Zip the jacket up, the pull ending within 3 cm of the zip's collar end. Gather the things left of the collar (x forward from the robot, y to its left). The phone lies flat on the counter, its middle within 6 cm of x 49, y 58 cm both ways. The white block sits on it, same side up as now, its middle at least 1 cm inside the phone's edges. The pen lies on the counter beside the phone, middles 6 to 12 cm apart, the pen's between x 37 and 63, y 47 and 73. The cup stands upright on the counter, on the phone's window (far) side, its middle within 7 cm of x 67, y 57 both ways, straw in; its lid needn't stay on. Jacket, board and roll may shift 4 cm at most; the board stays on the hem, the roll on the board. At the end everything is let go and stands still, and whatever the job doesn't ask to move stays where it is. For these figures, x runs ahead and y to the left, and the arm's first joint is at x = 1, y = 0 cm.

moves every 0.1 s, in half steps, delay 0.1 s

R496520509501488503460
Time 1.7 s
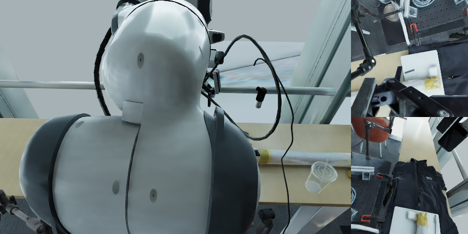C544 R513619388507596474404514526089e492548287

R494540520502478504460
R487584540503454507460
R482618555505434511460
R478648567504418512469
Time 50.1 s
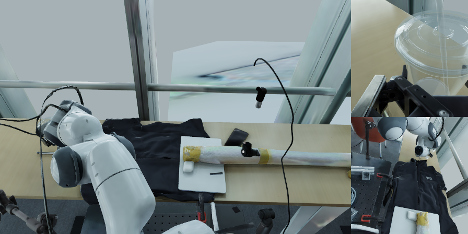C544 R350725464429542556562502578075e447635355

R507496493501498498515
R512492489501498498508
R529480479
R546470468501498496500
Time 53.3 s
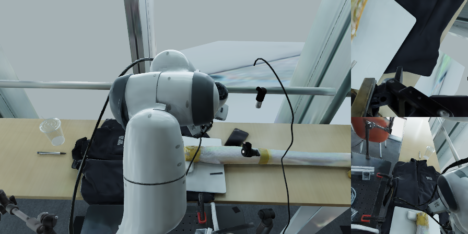C544 R531706461489589545447456573089e495579352

R683554479476460450500
R680552477472458452500
R663542478470460458500
R646534478470464463500
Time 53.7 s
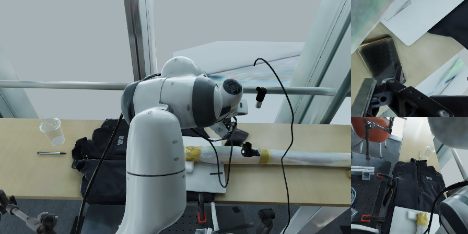C544 R555710458504594535428478566089e498585356

R612528482475470473500
R583524484477476480500
R549522488483484489500
R529520489489490495500
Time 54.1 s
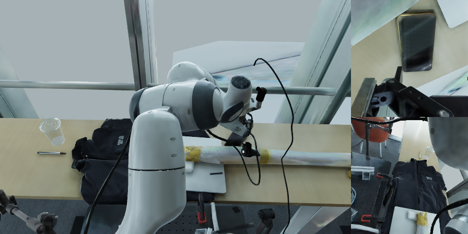C544 R571712456514595527418496558089e500591359

R515518488491494499500
R511518488493496500500
R510516485493496500500
R510516485493496500500
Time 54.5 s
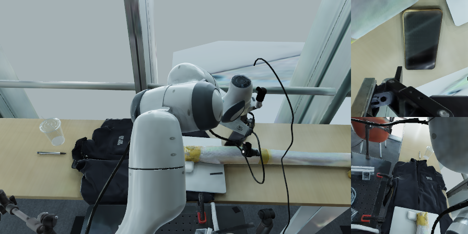C544 R573712456515596525417499556089e500593360

R509514487494498501500
R507510493
R504506498
hold
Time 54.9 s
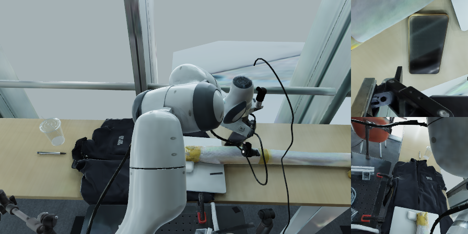C544 R574714454515596523417500555089e501594360

R496500502
R495500504
R496500502
hold
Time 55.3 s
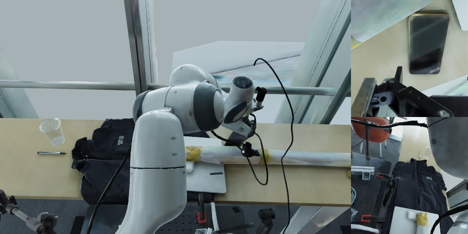C544 R574714455515596523417500555089e501594360

hold
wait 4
R502518504
R504538508
R512570515
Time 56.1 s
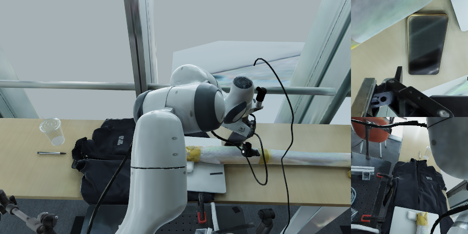C544 R574715455514596523417499555089e503596361

R519598522
R525608527
R529608532
R525590534503502495500
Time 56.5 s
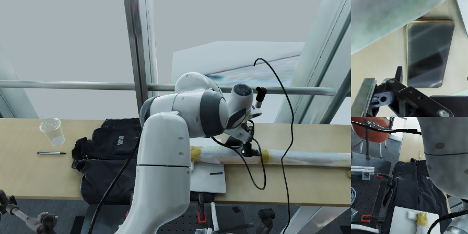C544 R575729456513597521416499555089e506604363

R521572533503502495500
R516550533505502496500
R511536529505504496500
R510526524507504497500
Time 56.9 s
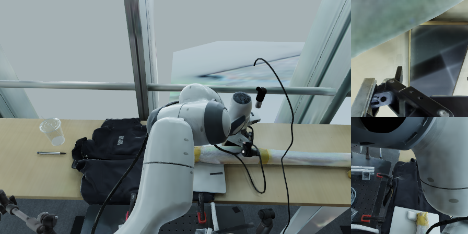C544 R577738458513597521416500553089e508613365

R508520520505506496500
R508514517505506496500
R507510514505506496500
R505506513504504498500
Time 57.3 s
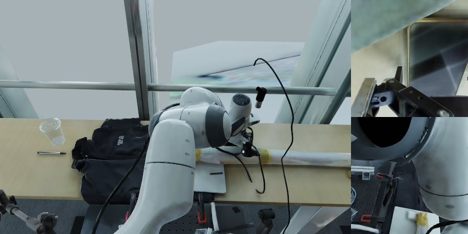C544 R577740459513597521416500554089e509616366

R507504512504504498500
R506504509504504498500
R504504508504504498500
R503506507504504498500
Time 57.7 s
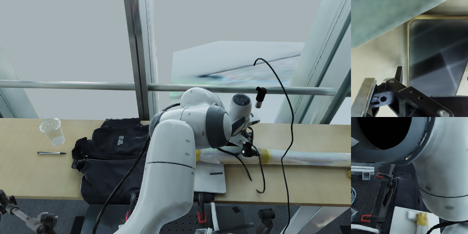C544 R578740460514597522416500554089e509616366

R501504506
R499504504503502499460
R501502503500502500460
R499500502500502500460
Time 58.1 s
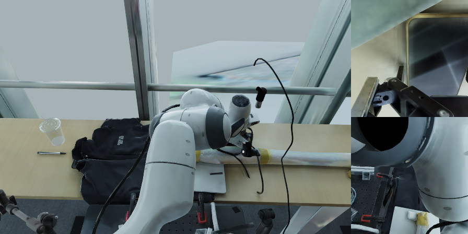C544 R578741460515596523417500555081e509617366

R498500499500500500460
R497500498500500500460
R497500498500500500460
hold
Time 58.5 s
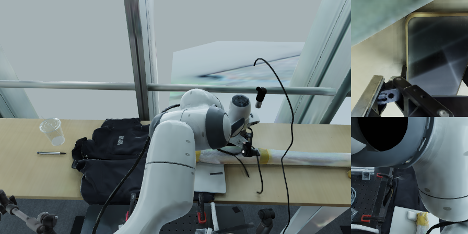C544 R578741461515596524417499556077e509617366

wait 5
R499500497
R501500496
R502500494
R502500494
R504494498
R506486502
R511464512
R517442521
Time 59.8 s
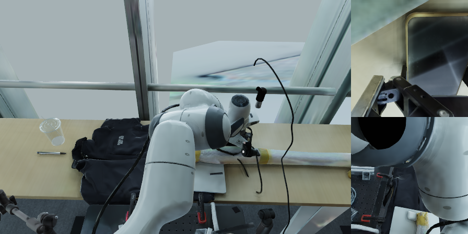C544 R578741461515596524417499556077e509617366

R502396533
R482356544
R439336536
R403330521
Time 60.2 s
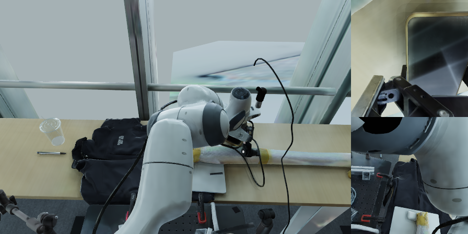C544 R577727467516595525416500555077e506611365

R365364488495482504490
R341400460493462503490
R328440434493446503490
R323462423494436501490
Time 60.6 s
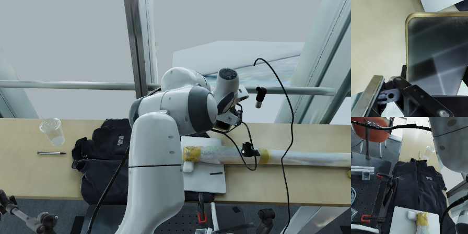C544 R556712469512596526409500542077e497597361

R320472416496432502490
R317472417497430501490
R318468420500430500490
R318464422500428500490
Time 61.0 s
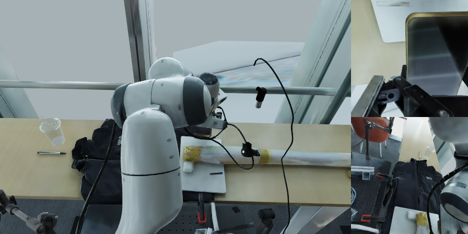C544 R532713461504596527401500515077e492585356

R320464426500428500490
R324462429501428498490
R326464432503430499490
R326464435504430498490
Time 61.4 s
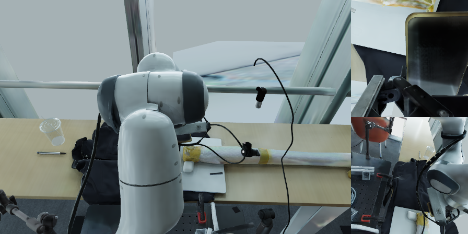C544 R503713451493597525402498480077e489576349

R328466436504430498490
R329468439504430498490
R330468440504430498490
R331470443504430498490
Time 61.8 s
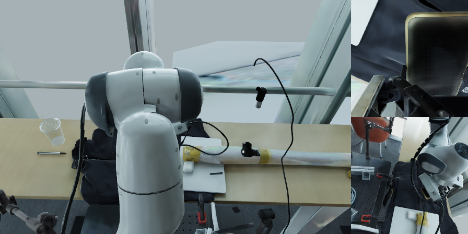C544 R475713441484596521415497448077e485572345

R331470446505430496490
R333472447507430497490
R332472449506430499490
R332474449504430498490
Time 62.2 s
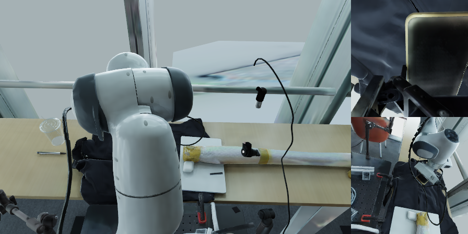C544 R447712432478596515437498422077e481570342

R333476454504426498490
R330478459501424498490
R324482470503426499490
R321488482502430501490
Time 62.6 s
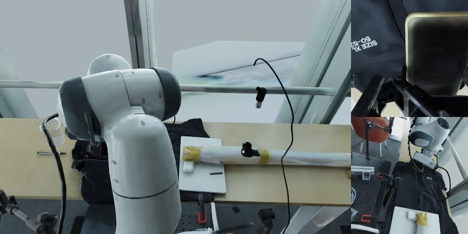C544 R418711421473596506473499404077e474571342

R318496495502452501490
R315502502500472500490
R312506513501486498490
R309506518501494498490
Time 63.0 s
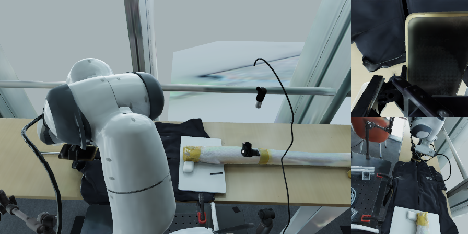C544 R390711416471596501493499400077e465577343

R309512528
R312520534
R336554539
R359586540
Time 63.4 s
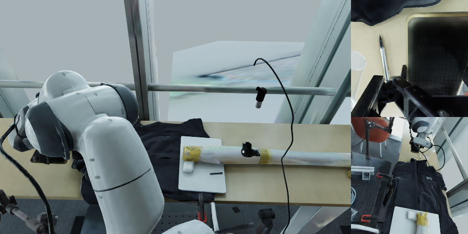C544 R366714414471596500495498400077e454587345

R408606539
R445612538
R472594537
R486568539
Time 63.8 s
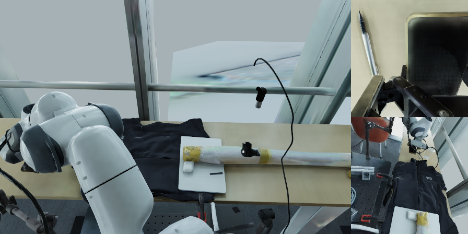C544 R353730414472596498495497400077e444603348

R486540539507502500490
R484522535507502500490
R483510532507502500490
R484504530507500500490
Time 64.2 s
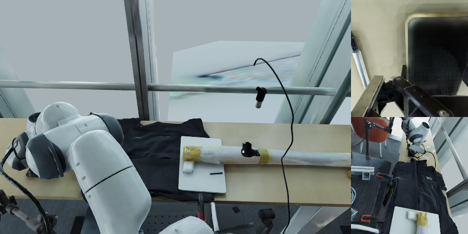C544 R354740415473596498495497400077e442612350

R485500529507500500490
R488498525507500500490
R489498524506500499490
R490498522
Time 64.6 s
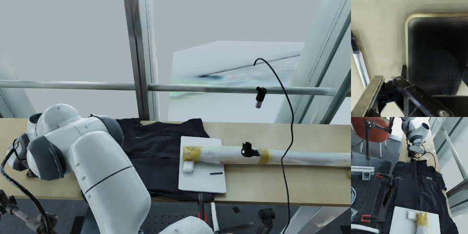C544 R353741415472596499495497400077e442614350

R490498522
R491498520
R491498520
R492498519
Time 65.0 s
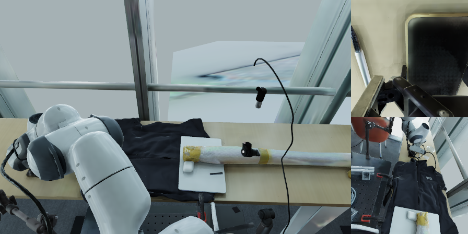C544 R353741416472596499495498400077e442614350

R494496513
R497496508
R501496503
R501496498
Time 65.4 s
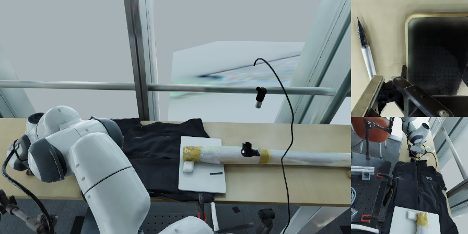C544 R352742419472596501494500400077e442616350

R502496497
R502496497
R502496497
R504496498
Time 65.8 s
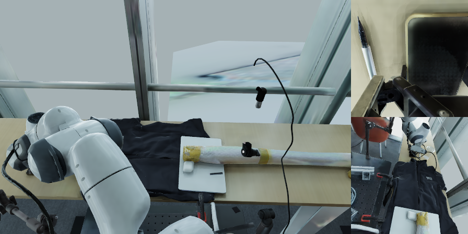C544 R352742419473596501494500400077e442616350

R504496498
R504496498
R504496498
R504496498
R504496498
R504496498
R501496498
R501496498
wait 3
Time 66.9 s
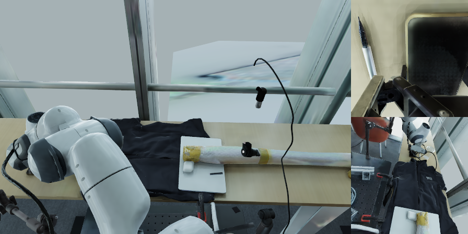C544 R352741419473596501495499400077e442616350

hold
hold
hold
hold
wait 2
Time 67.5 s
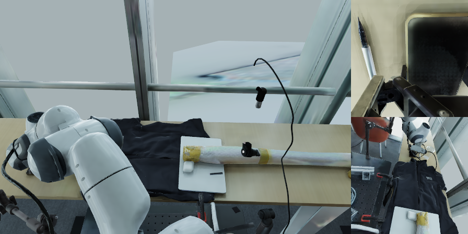C544 R352741418473596501495499400077e442616350

hold
R500500500502502501514
R500500500502502501513
R502490501502502501513
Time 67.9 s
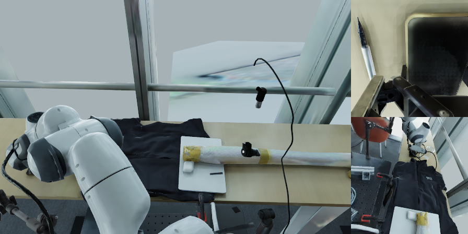C544 R352741418473596501494499400084e442615350

R501482503502500501505
R503458502
R507436500
R528396497
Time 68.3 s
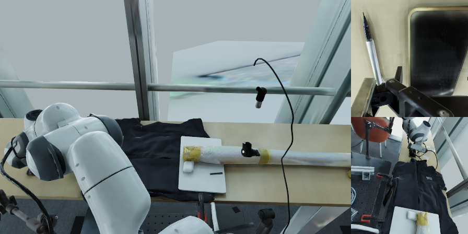C544 R351735419472596502494500400089e443610349

R551364493
R601366486496510499479
R643378479494520498479
R680418470494526498483
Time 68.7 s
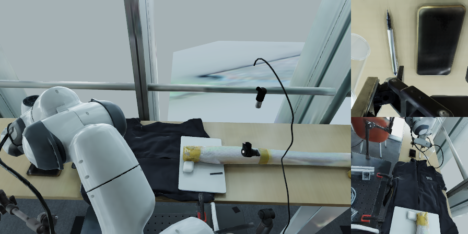C544 R360716422473596505490502400075e450595347

R696448464494528501493
R700472459496526502500
R698482458496524502500
R694484460498526503500
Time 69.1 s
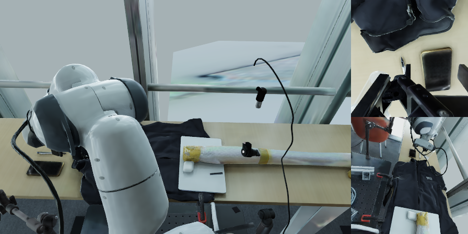C544 R386710421475597506477500403068e462579344

R689482464501530503500
R685482466502546504500
R682484467502562504500
R682486467502570504500
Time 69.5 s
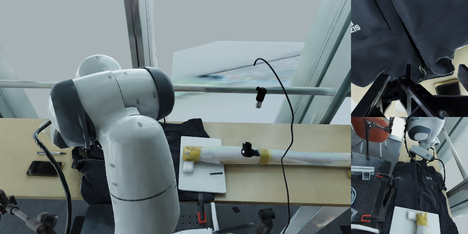C544 R417709418476597510457499410068e474569338

R683490469502574501500
R683490472502572501500
R684490475502572501500
R682492478503570502500
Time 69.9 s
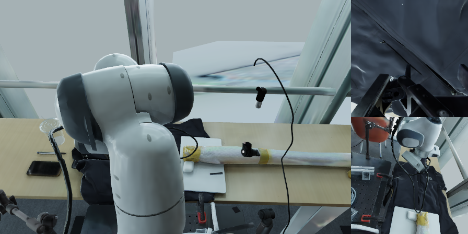C544 R446708415482597518427499432068e482562332

R683492479503570502500
R682494481504570501500
R681494483503568499500
R679494486503568499500
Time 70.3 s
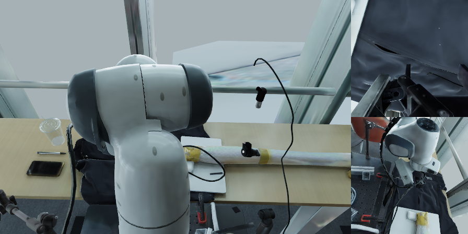C544 R479708411491597525406500467068e489558327

R675494488503568502500
R655496492503560502500
R639498495503554502500
R604498500503540499500
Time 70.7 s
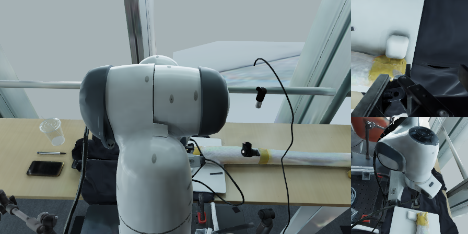C544 R505707408499597526400500499068e493557325

R574500505503530499500
R538500509503518499500
R514500512503508499500
R500500514
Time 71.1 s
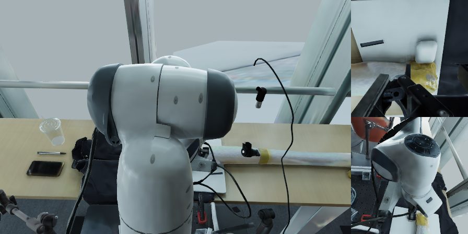C544 R515707407503597526401499512068e495557325

R497500515
R497500515
R500500514
R501502513
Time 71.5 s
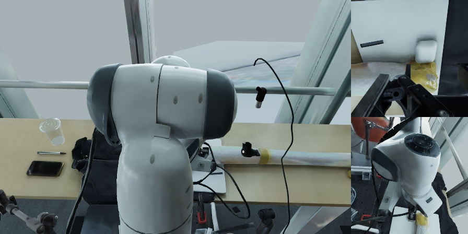C544 R514707407503596527401499512068e495557325

R502502511
R503504509
R502504508
R501506506
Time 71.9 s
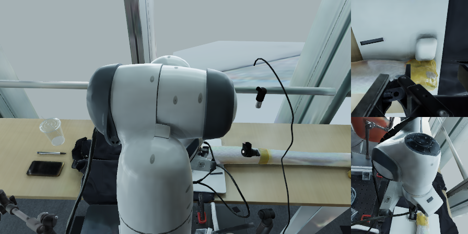C544 R514706408503596527401500513068e495557325

R499506504
R501508503
R501506503
R502504501
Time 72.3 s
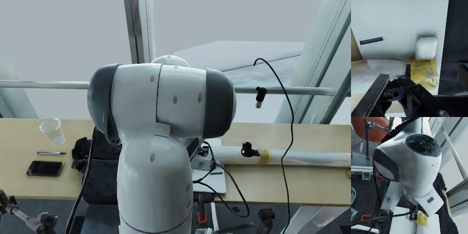C544 R514707408503596527401500513068e495557326

hold
hold
hold
hold
